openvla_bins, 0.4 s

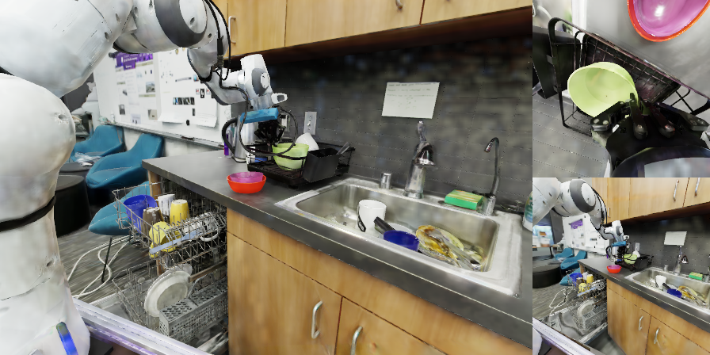R 33 -118 1027, 25 86 44, -90 4 43, 9. Camera 296, 3 -96 -27

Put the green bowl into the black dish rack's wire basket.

128 128 128 127 128 129 86
